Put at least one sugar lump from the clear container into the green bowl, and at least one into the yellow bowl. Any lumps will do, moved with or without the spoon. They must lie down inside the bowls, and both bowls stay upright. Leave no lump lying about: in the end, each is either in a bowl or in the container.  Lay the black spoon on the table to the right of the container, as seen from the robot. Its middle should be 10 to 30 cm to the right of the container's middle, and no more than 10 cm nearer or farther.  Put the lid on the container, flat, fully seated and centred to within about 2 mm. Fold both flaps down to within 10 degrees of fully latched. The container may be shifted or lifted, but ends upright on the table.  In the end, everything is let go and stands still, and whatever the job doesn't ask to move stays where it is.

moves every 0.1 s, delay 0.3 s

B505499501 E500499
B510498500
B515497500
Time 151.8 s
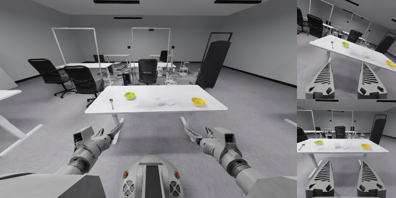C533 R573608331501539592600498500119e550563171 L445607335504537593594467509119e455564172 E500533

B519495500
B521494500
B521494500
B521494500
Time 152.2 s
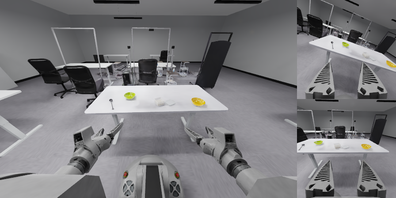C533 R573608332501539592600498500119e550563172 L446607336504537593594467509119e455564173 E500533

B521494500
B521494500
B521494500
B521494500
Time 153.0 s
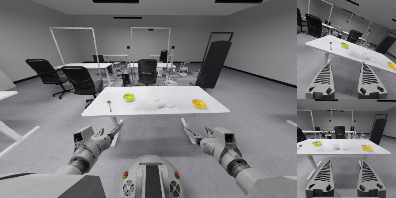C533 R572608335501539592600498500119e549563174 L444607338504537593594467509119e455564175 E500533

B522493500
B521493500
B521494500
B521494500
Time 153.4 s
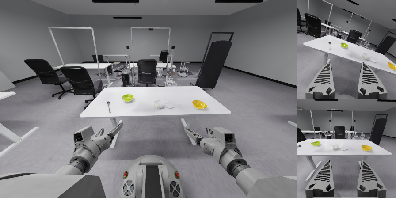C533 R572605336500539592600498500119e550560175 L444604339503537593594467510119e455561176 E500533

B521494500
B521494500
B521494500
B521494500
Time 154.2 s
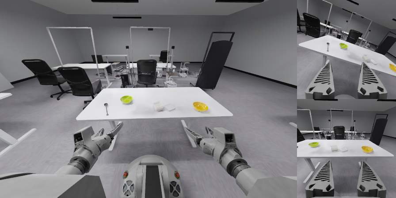C534 R575608334500539592600498501119e553563173 L447606336503537593594467510119e459563173 E500533

B521494500
B521494501
B521493500
B521493500
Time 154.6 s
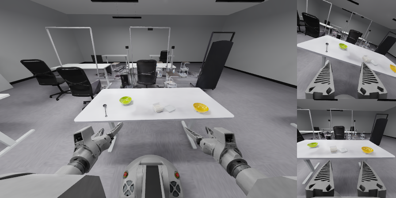C533 R574606334500539592600498501119e553561173 L447605336503537593594467510119e459561173 E500533

B521493500
B521494500
B521494500
B521494500
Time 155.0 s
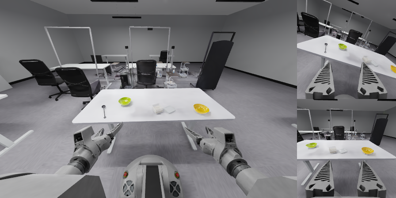C533 R574605334499539592600498502119e554560173 L446604336502537593594467511119e459560173 E500533

B522494500
B522494500
B522494500
B522494500
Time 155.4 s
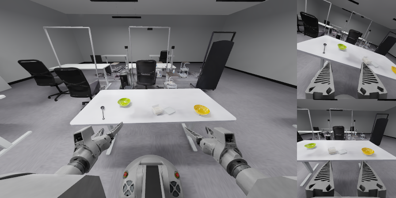C534 R574607333500539592600498501119e552562172 L446606335503537593594467510119e457562172 E500533

B521494500
B521494500
B521494500
B521494500
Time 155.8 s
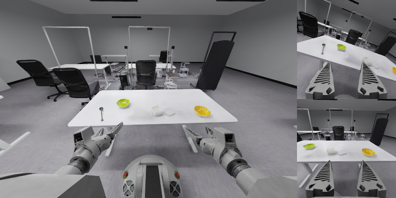C533 R573607335500539592600498500119e551562174 L445605338503537593594467510119e456562175 E500533

B521493500
B521493500
B521493500
B522494500
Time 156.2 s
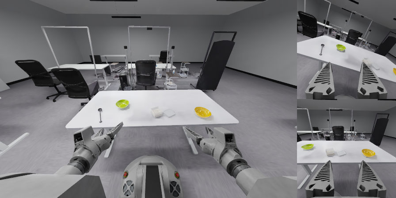C533 R572604340499539592600498501119e552559179 L445603341503537593594467511119e457560178 E500533

B522494500
B522494500
B522494500
B521494500
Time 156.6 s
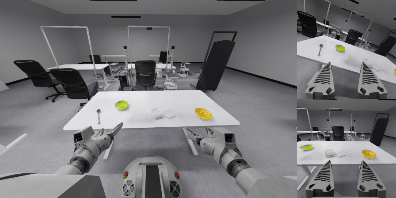C534 R574609334500539592600498500119e551564174 L446608338504537593594467509119e457565174 E500533

B521494500
B521494500
B521494500
B521494500
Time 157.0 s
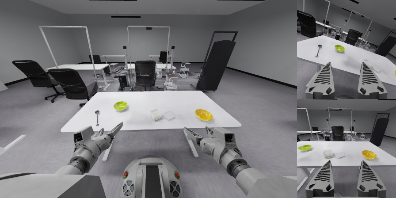C533 R572610339501539592600498500119e549566179 L445609343504537593594467509119e455566180 E500533

B521494500
B521494500
B522494500
B522493500
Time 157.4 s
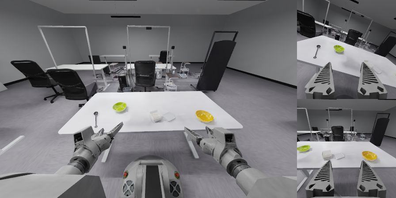C534 R572608333501539592600498500119e549563172 L444606336504537593594467509119e454563173 E500533

B522493500
B522493500
B521494500
B521494500
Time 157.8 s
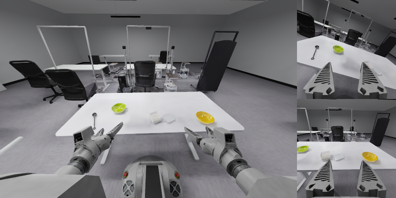C533 R571605337499539592600498502119e551560176 L444604339502537593594467511119e457561176 E500533

B521494500
B521494500
B521494500
B521494500
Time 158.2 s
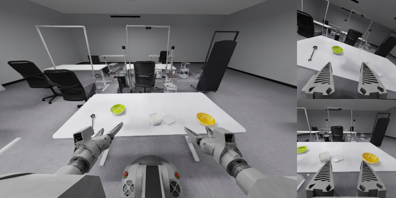C532 R572603335500539592600498500119e550558175 L445601338503537593594467510119e456558175 E500533

B521494500
B522494500
B522494500
B522494500
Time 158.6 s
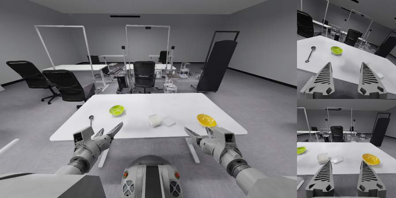C534 R573608332500539592600498500119e551564171 L445607335503537593594467510119e456564172 E500533

B522494500
B521493500
B521493500
B521493500
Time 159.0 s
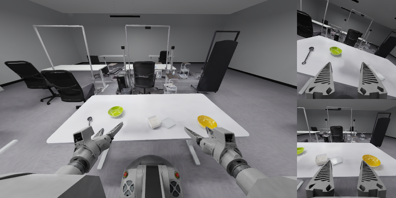C534 R574606332500539592600498501119e553562171 L446605334503537593594467510119e458562171 E500533

B521494500
B521494500
B521494500
B521494500
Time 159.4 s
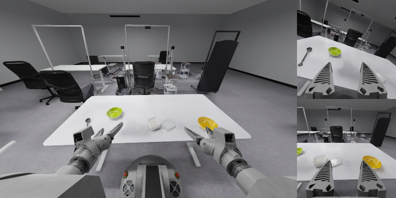C533 R569606337501539592600498500119e546562176 L441605340504537593594467509119e452562177 E500533

B521494500
B522494500
B522494500
B522494500
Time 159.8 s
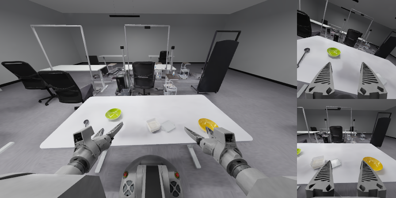C533 R571609334501539592600498500119e548564173 L443608337504537593594467509119e454564174 E500533

B522494500
B521494500
B521494500
B521494500
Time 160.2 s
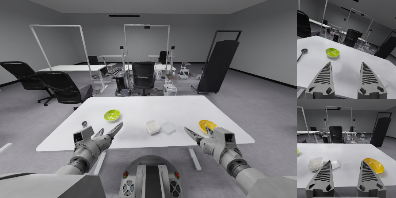C533 R573607336499539592600498501119e552562175 L445606338503537593594467511119e458563175 E500533

B521493500
B521493500
B521493500
B521494500
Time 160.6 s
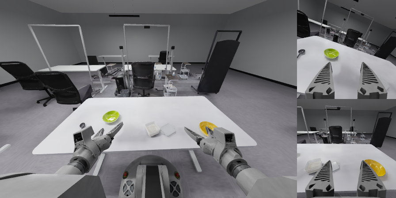C533 R573609336501539592600498500119e550564175 L446608340504537593594467509119e456564176 E500533

B521494500
B522494500
B522494500
B522494500
